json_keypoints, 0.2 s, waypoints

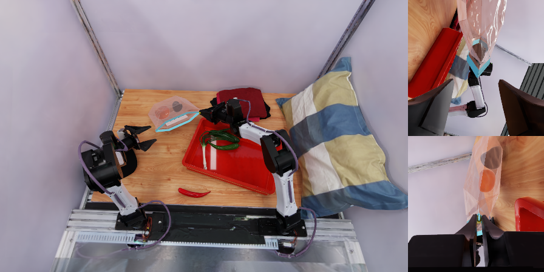R 506 53 145, 63 71 -31, -26 -19 -95, 6. L 372 296 137, 74 -65 -17, 41 23 88, 70. Camera -166 32 995, 53 1 -85, 3 -100 1
{"right": {"points": [430.9, -32.3, 182.2, 509.8, 55.6, 157.1, 502.9, 50.7, 132.0]}, "left": {"points": [282.5, 374.0, 157.8, 389.8, 306.6, 176.8, 353.3, 286.1, 97.3]}}

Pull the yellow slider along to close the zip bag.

{"right": {"points": [431.1, -32.0, 182.7, 509.3, 55.2, 154.9, 504.2, 51.5, 135.9]}, "left": {"points": [320.0, 350.8, 150.0, 428.1, 284.1, 167.7, 390.1, 262.8, 88.4]}}
